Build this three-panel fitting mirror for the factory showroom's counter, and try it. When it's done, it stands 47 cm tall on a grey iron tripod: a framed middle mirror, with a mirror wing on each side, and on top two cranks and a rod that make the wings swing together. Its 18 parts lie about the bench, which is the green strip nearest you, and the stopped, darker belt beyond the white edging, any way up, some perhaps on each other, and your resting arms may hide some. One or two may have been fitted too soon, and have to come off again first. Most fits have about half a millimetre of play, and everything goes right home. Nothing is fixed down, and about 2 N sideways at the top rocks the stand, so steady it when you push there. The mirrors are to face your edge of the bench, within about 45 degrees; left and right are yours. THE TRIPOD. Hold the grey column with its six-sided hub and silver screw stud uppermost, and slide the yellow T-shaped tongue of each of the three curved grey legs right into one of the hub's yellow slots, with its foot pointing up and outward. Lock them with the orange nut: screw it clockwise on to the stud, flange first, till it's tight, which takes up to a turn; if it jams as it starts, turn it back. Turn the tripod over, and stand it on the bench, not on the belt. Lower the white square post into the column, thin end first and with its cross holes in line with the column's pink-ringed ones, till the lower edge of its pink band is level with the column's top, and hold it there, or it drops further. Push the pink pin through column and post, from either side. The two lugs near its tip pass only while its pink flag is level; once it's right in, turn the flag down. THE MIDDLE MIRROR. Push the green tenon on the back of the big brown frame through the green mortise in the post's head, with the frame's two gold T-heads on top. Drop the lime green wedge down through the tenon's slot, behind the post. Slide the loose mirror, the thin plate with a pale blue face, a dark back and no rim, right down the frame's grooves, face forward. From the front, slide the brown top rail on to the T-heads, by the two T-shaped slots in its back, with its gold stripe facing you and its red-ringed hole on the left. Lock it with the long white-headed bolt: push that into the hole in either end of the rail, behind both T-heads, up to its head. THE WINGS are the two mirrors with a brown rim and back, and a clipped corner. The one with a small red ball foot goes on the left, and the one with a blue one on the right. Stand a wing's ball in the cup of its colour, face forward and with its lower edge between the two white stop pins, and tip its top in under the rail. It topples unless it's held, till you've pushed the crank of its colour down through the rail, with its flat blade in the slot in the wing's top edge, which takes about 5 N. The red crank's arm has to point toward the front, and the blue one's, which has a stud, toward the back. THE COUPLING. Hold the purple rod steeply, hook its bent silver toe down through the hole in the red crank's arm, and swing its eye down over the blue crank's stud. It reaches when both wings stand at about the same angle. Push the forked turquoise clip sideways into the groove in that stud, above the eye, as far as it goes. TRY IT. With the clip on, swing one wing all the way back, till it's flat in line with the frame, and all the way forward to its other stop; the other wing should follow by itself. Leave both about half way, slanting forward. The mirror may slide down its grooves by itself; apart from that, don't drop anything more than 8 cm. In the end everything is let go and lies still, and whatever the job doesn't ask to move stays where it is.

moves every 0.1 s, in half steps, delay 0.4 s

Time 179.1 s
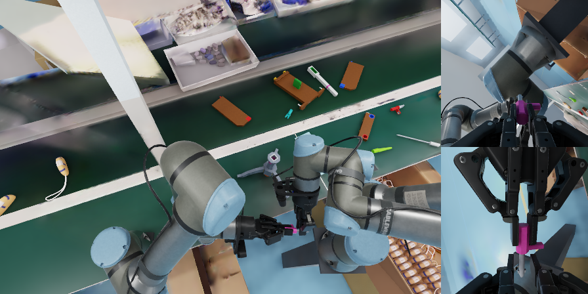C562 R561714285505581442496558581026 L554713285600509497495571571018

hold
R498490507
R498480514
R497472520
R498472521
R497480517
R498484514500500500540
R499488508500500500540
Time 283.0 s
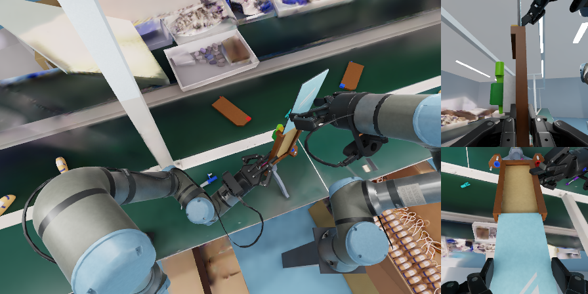C562 R548631347458571556419499442080 L541686342573458553559499419018

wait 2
R500500500
R500504500
R500506500
R500506500
R500504500
R500504500
R501506502
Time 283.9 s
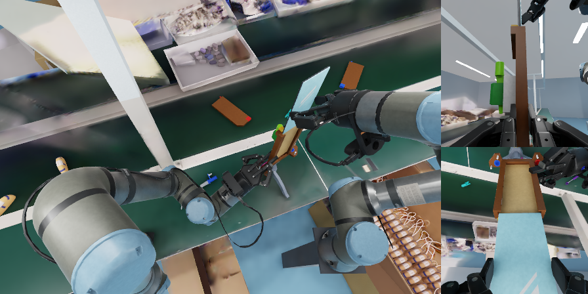C562 R548631347459571556419499442080 L541686342573458553559499419018

R501506502
R501506502
hold
hold
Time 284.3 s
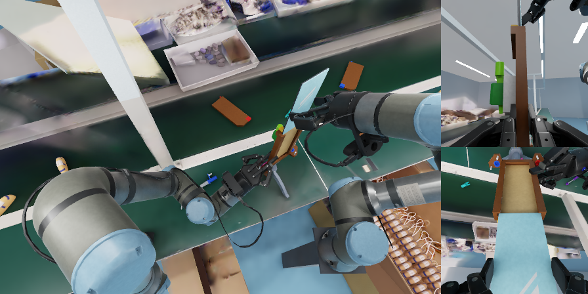C562 R547632348458571557419499442080 L541686342573458553559499419018

hold
hold
hold
R498496507
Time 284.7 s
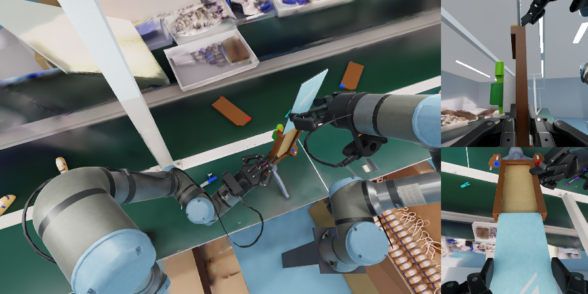C562 R548633348458571556419499442080 L541686342573458553559499419018

R493490515
R495492514
R498494507
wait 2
R499498498
R500496497501500502490
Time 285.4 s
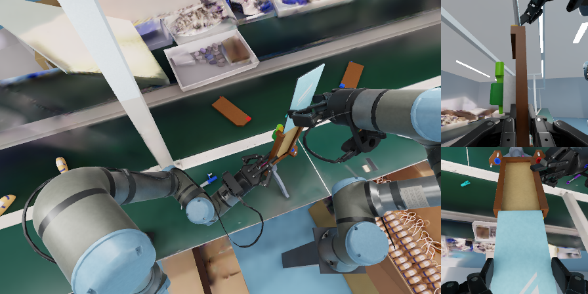C562 R547632350458571556419499442080 L541686342573458553559499419018

R502496496504500502490
R502496496505500504490
R502498496505500504490
R502498496505500504490
R502498496505500504490
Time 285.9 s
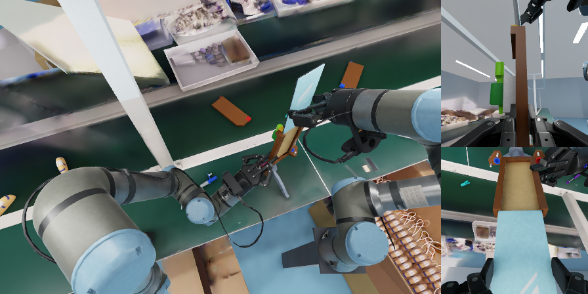C562 R547631349458571557419498442080 L541686342573458553559499419018

R501498494505500504490
R502498496505500504490
hold
hold
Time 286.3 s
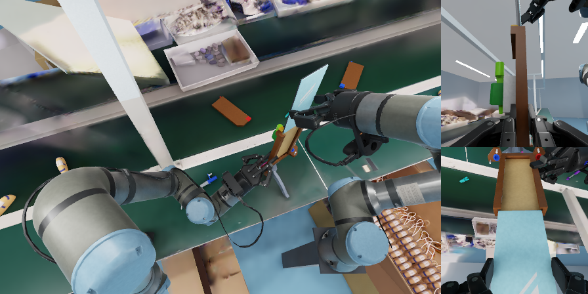C562 R547630348456568559419498442080 L541686342573458553559499419018

hold
hold
hold
hold
